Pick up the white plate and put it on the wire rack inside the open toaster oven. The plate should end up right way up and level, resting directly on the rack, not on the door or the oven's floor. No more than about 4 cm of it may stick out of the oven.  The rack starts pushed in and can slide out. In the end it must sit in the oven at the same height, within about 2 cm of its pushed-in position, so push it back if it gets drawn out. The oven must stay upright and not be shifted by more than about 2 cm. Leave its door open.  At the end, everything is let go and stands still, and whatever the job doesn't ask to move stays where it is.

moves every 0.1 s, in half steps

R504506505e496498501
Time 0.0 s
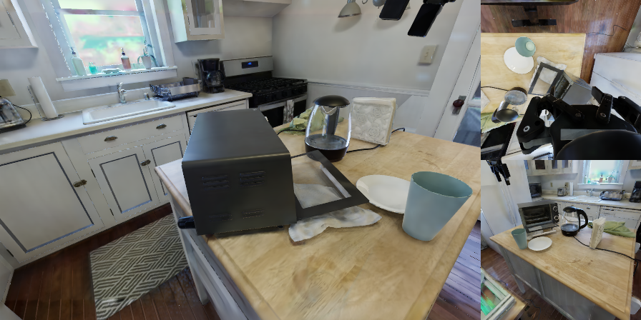C529 R550502325475597503420481444088e654440241

R510520518496500499500e485496505
R523544536489502498500e469490515
R541570562480502498500e450486526
R559596581473504501500e434480541
R577616596466506506500e423478559
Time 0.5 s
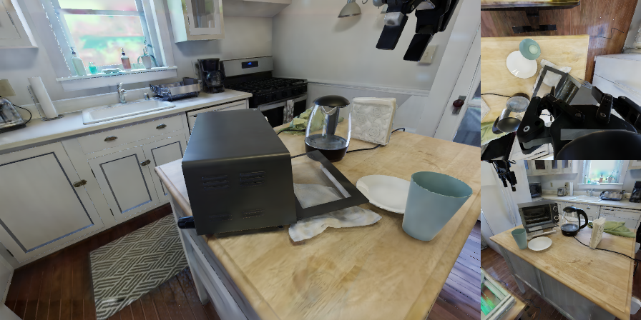C529 R557512333476597495418477448088e649439244

R593632601461508510500e420480579
R610640601458510519500e425482599
R623646596458514525500e435488616
R635646588460518536500e453494629
R643644574464522542500e475502638
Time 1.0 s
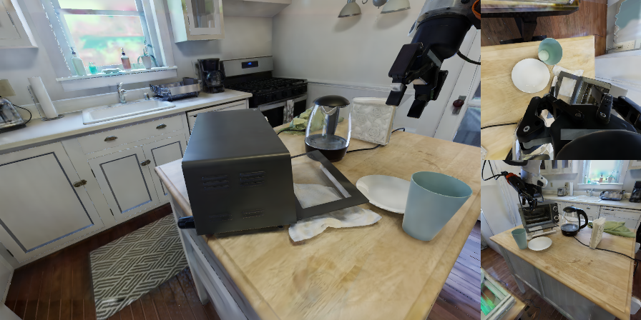C529 R581540352463589475417456465088e638436261

R647638560471526549500e500510642
R646630546478530552500e522520639
R642618535485534554500e542526629
R633608523492538554500e559532617
R622594514499540551500e572536602
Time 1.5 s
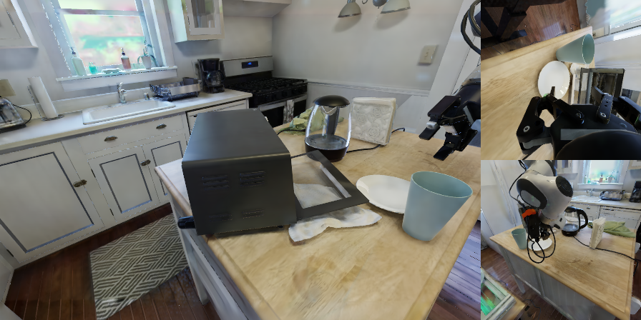C529 R610565359433570477430430489088e642440285

R609582508505540549500e584538582
R597568504509538543500e587538567
R577552500511534536500e579534548
R551534501510526528500e562528531
R527516503509518520500e540518518
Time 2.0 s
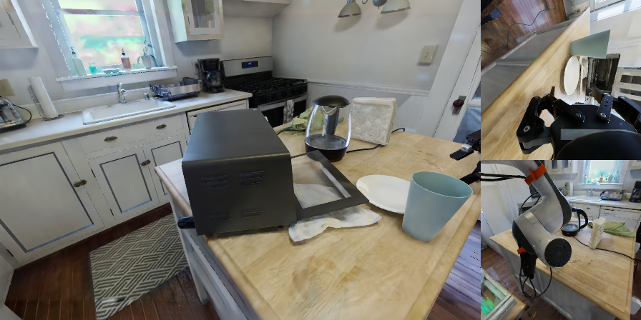C529 R629579359416554497446416501088e656446297

R506500506507508513500e522508507
R494490506505504509500
R490484508504500505500
R492484507504500505500
R496484508504502505500
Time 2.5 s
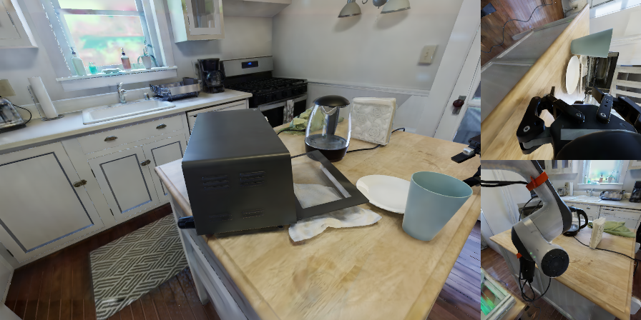C529 R629580359414552499448414501088e658447298

R500484506504502505500
R502486506
R501488504
R501492502
R498496501
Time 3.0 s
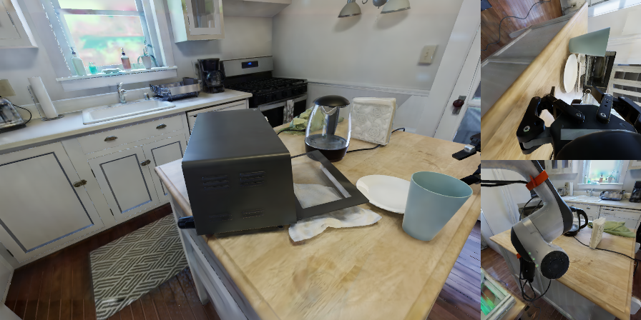C529 R630579360413550500450413500088e658447298

hold
hold
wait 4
R487528498499500498460
R473554497499500498460
R471558497499500498460
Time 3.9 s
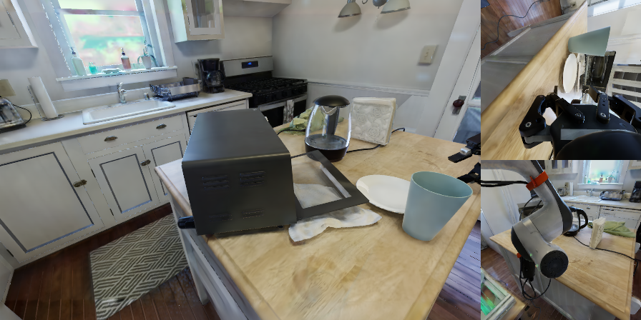C529 R628579360413549501451413499072e658448298

R470570498499500496460
R472574499499500496461
R473566501499500496470
R473558501499500496480
R475546502501500496489
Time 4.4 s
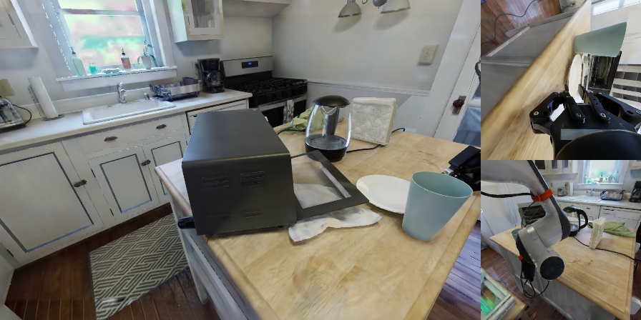C529 R622587359412548501452412500029e660451303

R476538504
R475530502500498494500
R475526500500498494500
R474524499500500494500
R476524498500500494500
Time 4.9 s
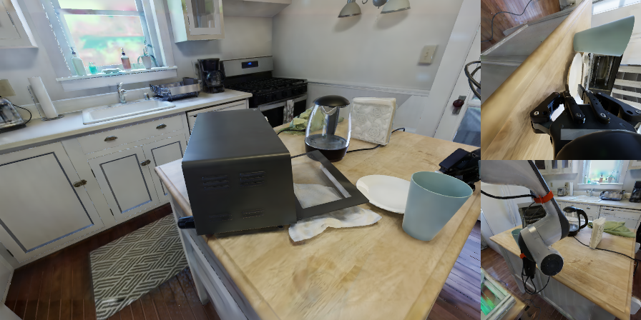C529 R618588360412548500452412499028e659452305

R478524497500500494500
R480524497500500494500
R486522496499500492500
R486522496499500492500
R483522495499500492500
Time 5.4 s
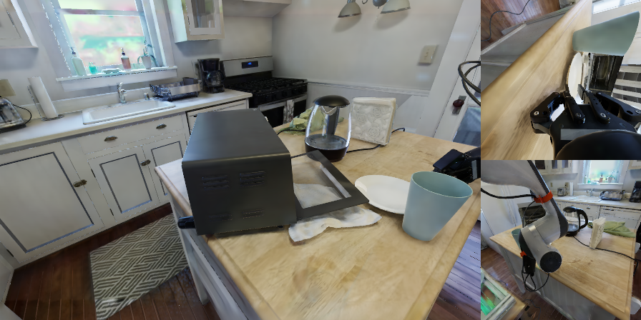C529 R614588360412548501452412500028e658452305

R488520496500500494500
R488520496500500494500
R488520496500500494500
R488520496500500494500
R490518495500500494500
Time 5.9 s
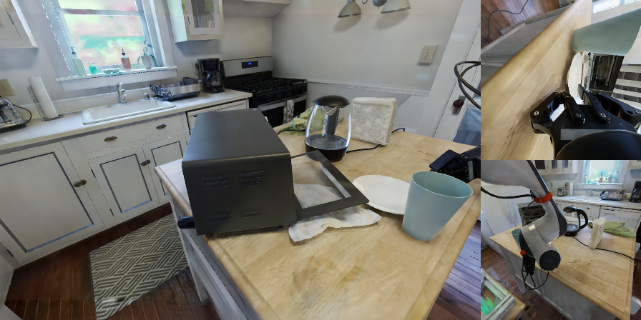C529 R612589360412548501452412500028e657452306

R492518496500498494500
R497518497500498494500
R499518496499500492500
R499518496499500492500
R499518496500500494500
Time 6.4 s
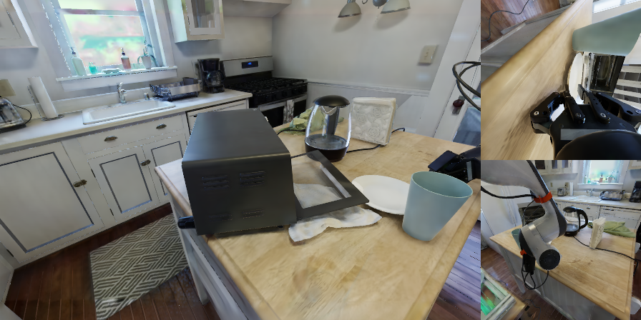C529 R611589360413549501451413500028e657452306

R497514497
R499510498
R500508500
R502504499
hold
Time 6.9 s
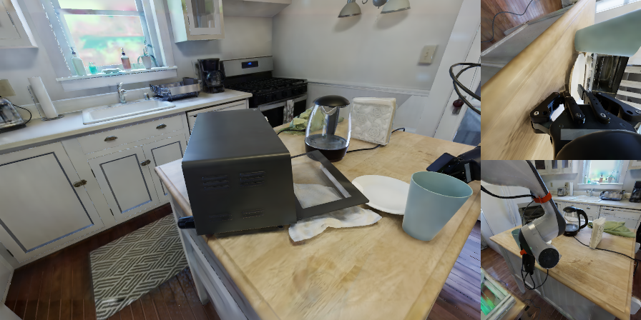C529 R611591360414550500450414500028e656452306

hold
hold
R503502501500500500472
R503502501500500500472
R503502501500500500475
R501502502500500500484
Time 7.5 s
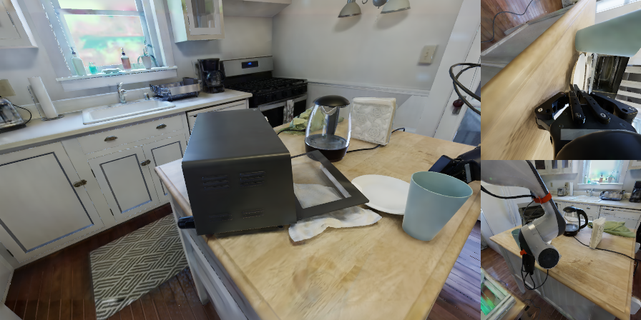C529 R611591360414550500450414500005e656452306

R501500502500500500493
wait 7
R505488507
R507474513
R512444528
R515416541
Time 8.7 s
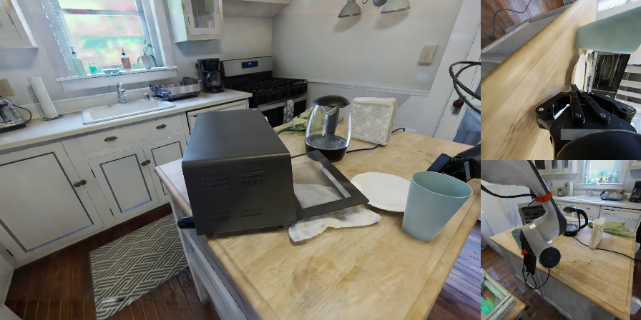C529 R612590363414551502449414499003e656451305

R505380549
R496354548
R482350538494498502498
R470356528494498500498
R471398508491498499498
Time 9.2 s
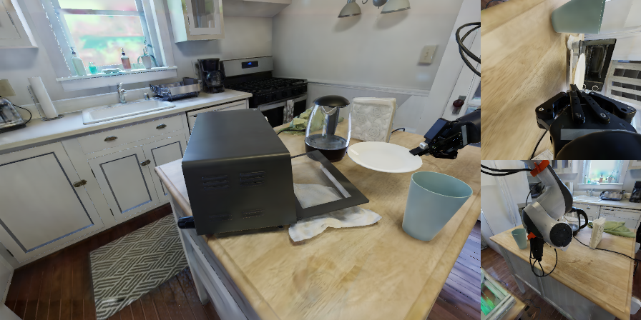C529 R611569374414550504450414498003e651445297

R478436493491496499498
R486466484492496501498
R492482477490496501498
R494488477490496501498
R495486479490496501498
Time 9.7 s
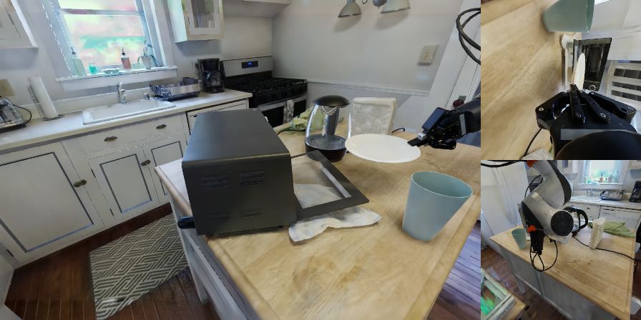C529 R609564375414551503449414499003e649443293

R496486482492498503498
R499488490
R502490493
R503494497
R501496497
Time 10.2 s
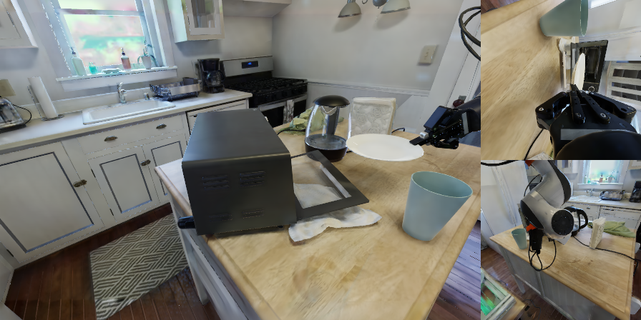C529 R609563373413550501450413501003e649443292

hold
hold
hold
hold
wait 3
R470502504502498499498
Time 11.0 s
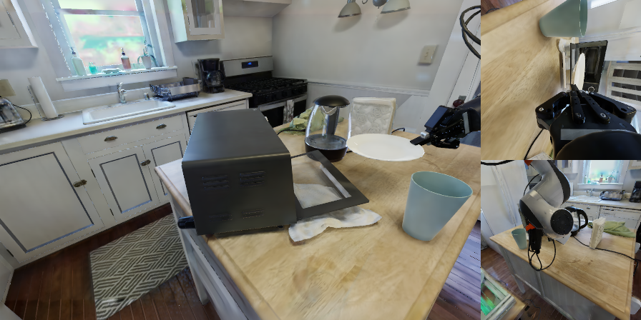C529 R609563372413550501450413501003e648442292

R441502506502496499498
R439502507
R426504513501496497498
R419506518501498497498
R409508524501496497498
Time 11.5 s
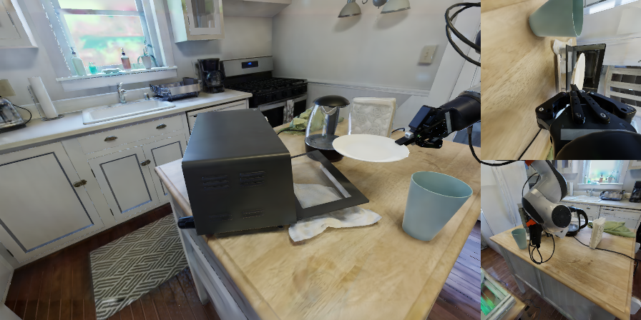C529 R597562372413549496451413498003e646442292

R426508524
R425510527501498497498
R420510533501498497498
R409510537502498499498
R424512536
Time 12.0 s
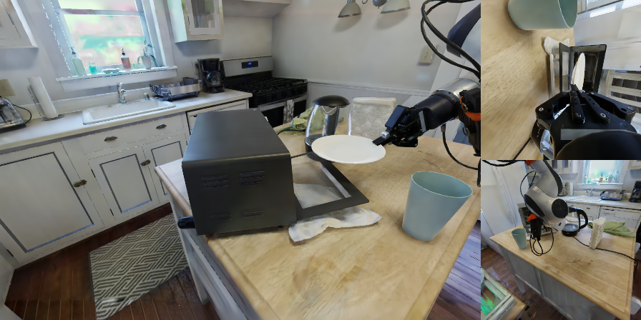C529 R582561372414550492450414495003e642443294

R418514533500498500498
R415514530500498500498
R405514532500498500498
R420514531
R416514526500500500498
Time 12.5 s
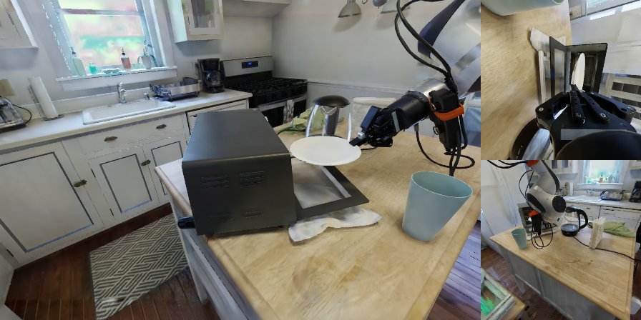C529 R568561373415551487450414493003e639444297

R411514525
R402514522
R417514523
R414514520
R411514519
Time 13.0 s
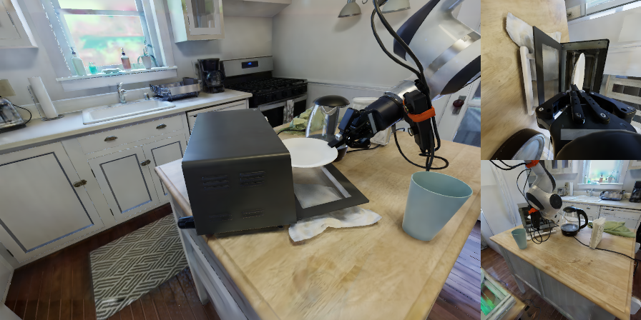C529 R553561372415551486450414492003e636445299

R402516516
R417516517
R414518516
R411518517
R400518517
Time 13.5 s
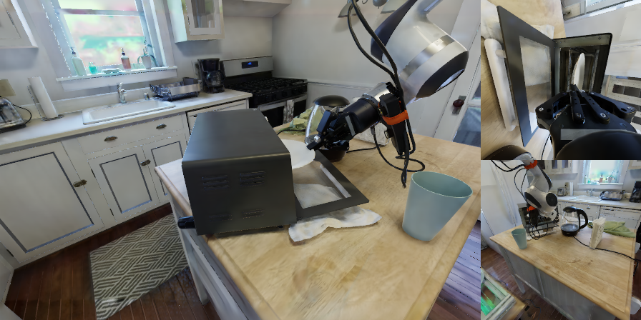C529 R539561371415551486450414492003e632447302

R414518516
R414518516
R419518516
R421518517
R428518517
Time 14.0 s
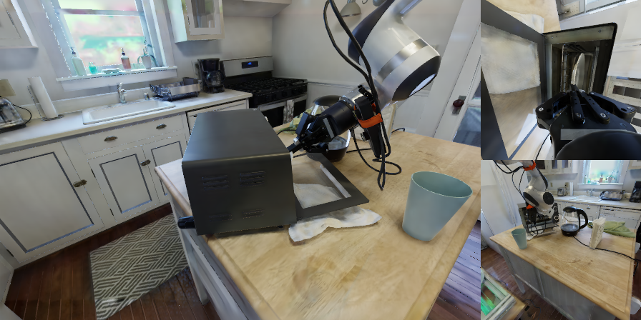C529 R525562370415551486450414492003e629449305

R436518516
R449518518
R460524518
R466528518
R471532519
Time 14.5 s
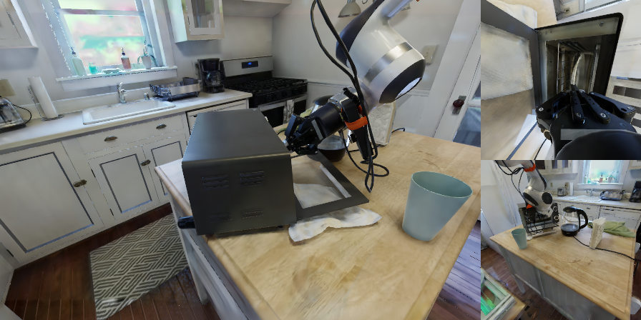C529 R519563370415551486450414492003e627451308

R472534516
R474532516
R474532516
R474532516
R476528517
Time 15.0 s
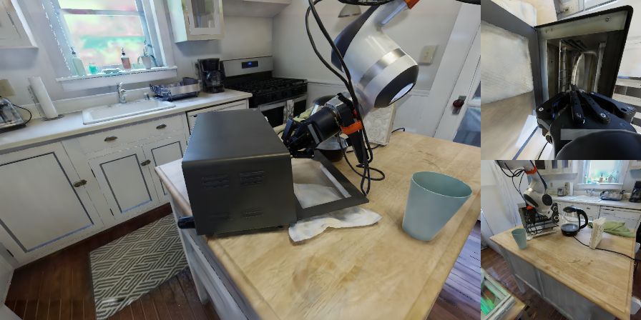C529 R517565370415551486450414493003e626453310

R480524516
R482522515
R484520514
R484518514
R486518514
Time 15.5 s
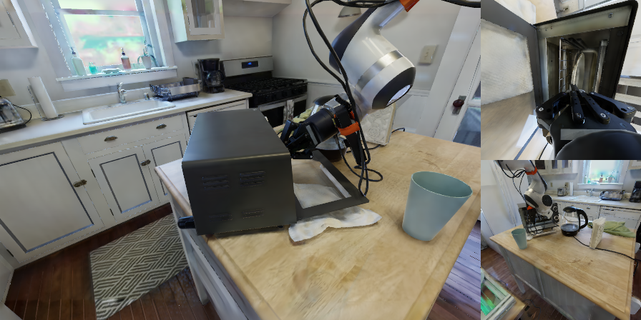C529 R516566371415551487450414494003e625454311

R487518511
R492514507
R496510508
R502504506
R504500505
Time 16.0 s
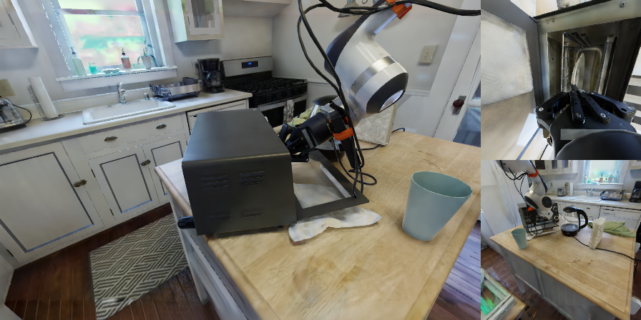C529 R515568372414551489450414494003e624456313

R503496501
R501496497
R501496496
R502496495
R503496497
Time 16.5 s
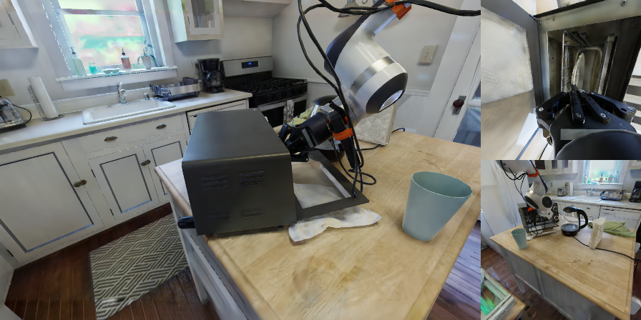C529 R515568372414551489450414493003e624456313

R503496497
R503496497
R503496497
R503496497500498500522
R503496497500498500522
R505498496500498500520
R504500494500498500511
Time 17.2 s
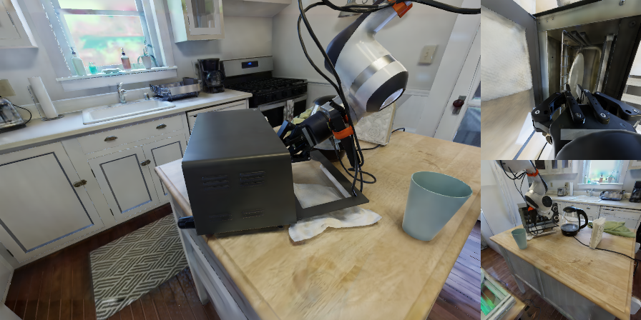C529 R515568373414551489450414493022e624455313

R522502496
R537502497
R566496502
R586490503
R581488501
